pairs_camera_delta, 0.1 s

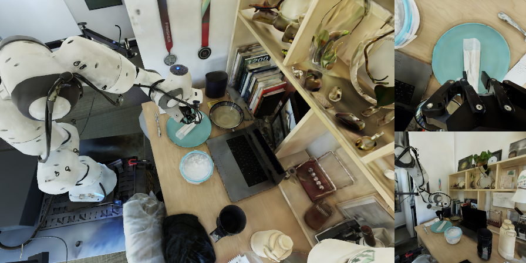R -58 -66 997, 3 49 87, -70 -61 37, 37. Camera 954, 0 -50 -86

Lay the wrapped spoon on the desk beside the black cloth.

position x=+14 y=-15 z=+29 rotation rx=-0.5 ry=-2.0 rz=-1.2 grip=+41
